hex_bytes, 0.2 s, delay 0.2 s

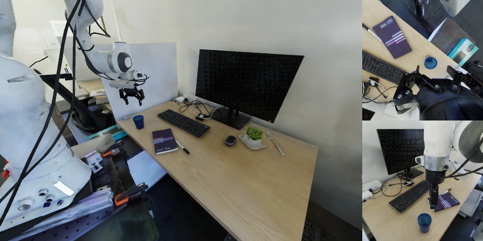R -310 363 762, -2 100 1, -99 -2 16, 89. Camera 567, -1 54 84, 100 2 0

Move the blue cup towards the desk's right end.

7CE8238B58078187D7000
